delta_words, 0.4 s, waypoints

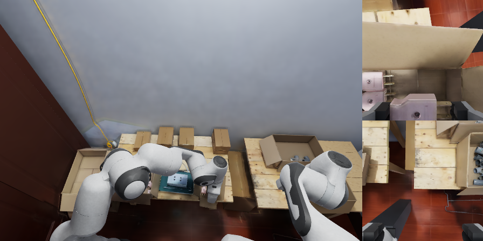R 501 809 274, -2 100 0, 100 2 -3, 78. L 174 1066 365, -3 99 -11, -21 -11 -97, 58. Camera 1140, 0 77 64, 100 0 0

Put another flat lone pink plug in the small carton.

R right 0 tipaway 0 L right 20 down 28 near 1 tipnear 2 ccw 1 close 5
